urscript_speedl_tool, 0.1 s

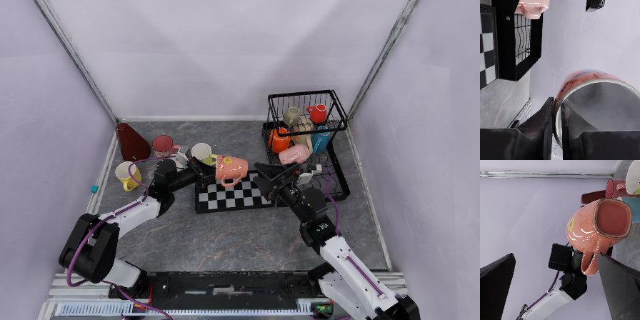R 59 678 379, -56 -1 83, 0 100 2, 87. L -69 774 437, 82 17 54, 12 -99 12, 7. Camera 981, 0 85 53, 100 0 0

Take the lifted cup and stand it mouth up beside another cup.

speedl(in_tool([0.086, 0.056, -0.074, -0.37, 0.31, -0.15]), a=5) # right
rq_move(1) # right
speedl(in_tool([0.058, -0.029, -0.122, 0.54, 0.16, 0.10]), a=5) # left
rq_move(255) # left
